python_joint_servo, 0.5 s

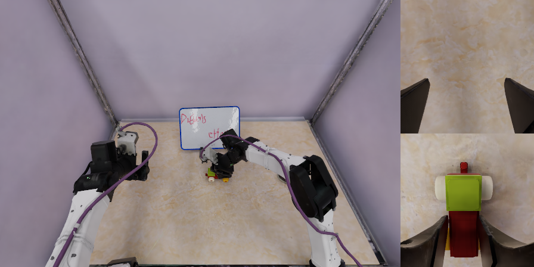R joints 32 125 97 -40 -24 -52, 391 -8 39, 5 54 -84, 100 -4 4, 33. L joints 7 66 57 -31 13 11, 329 318 194, 75 -12 -65, -16 -99 0, 87. Camera -46 72 813, 66 1 -75, 0 -100 -1
right.servo_j([0.557, 2.190, 1.701, -0.697, -0.421, -0.905])
right.gripper.move(0.033)
left.servo_j([0.120, 1.156, 0.991, -0.548, 0.225, 0.191])
left.gripper.move(0.087)

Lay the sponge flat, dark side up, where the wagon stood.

right.servo_j([0.566, 2.205, 1.682, -0.684, -0.481, -0.920])
right.gripper.move(0.056)
left.gripper.move(0.088)
